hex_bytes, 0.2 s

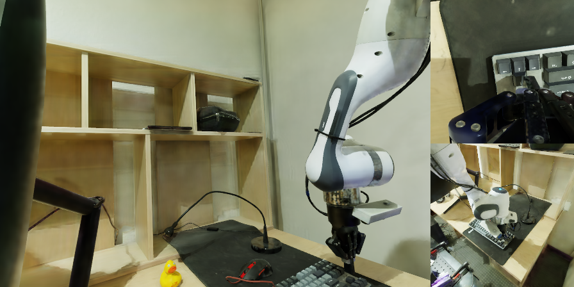R 340 304 573, 2 100 -2, -92 1 -39, 0. Camera 367, 0 -7 100, 100 5 0

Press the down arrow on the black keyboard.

83A7D38467F27FD78CFFE
